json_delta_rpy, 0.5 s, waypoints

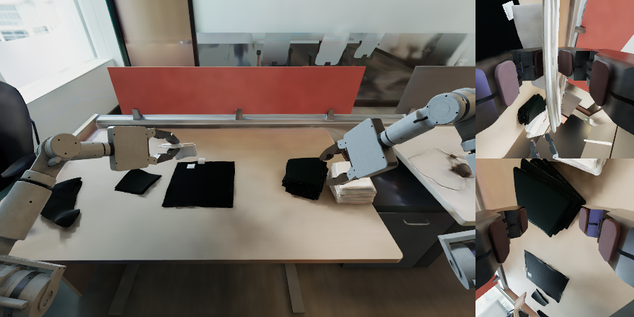R 739 -351 186, 52 20 -83, -83 -11 -54, 89. L 881 274 208, 71 -56 -43, 52 0 86, 17. Base. Camera 56 2 766, 79 0 -61, 0 -100 0

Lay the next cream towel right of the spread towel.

{"right": {"position": {"x": -13.5, "y": -130.5, "z": -40.8}, "rotation": {"roll": -7.3, "pitch": 5.8, "yaw": -12.6}, "grip": 0.94}, "left": {"position": {"x": 65.8, "y": 155.4, "z": -20.1}, "rotation": {"roll": 16.2, "pitch": -0.6, "yaw": 8.2}}}
